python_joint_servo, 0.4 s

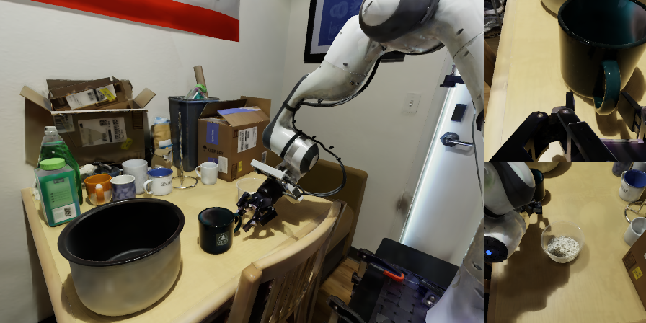R joints -24 37 6 -121 67 121 25, 525 19 45, 16 82 -55, 98 -19 0, 50. Camera 137 500 454, 60 -73 -32, -76 -65 6
arm.servo_j([-0.419, 0.639, 0.099, -2.115, 1.164, 2.116, 0.442])
arm.gripper.move(0.050)

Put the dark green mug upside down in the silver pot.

arm.servo_j([-0.439, 0.702, 0.112, -2.046, 1.164, 2.057, 0.442])
arm.gripper.move(0.051)
